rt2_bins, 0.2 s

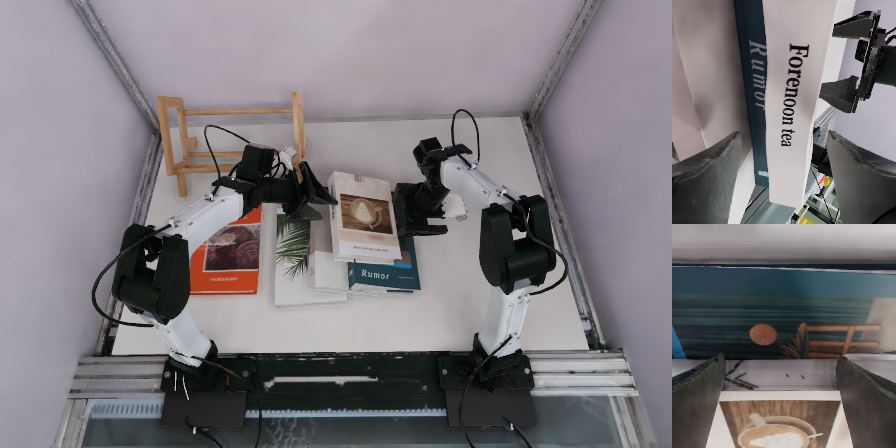R 346 -143 88, -2 21 -98, -100 -8 1, 81. L 351 44 154, 28 -77 -57, 6 -58 81, 62. Camera -139 -19 965, 48 3 -88, 0 -100 -4

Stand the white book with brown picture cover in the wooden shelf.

0 128 129 129 129 128 127 0 130 118 124 128 128 125 57
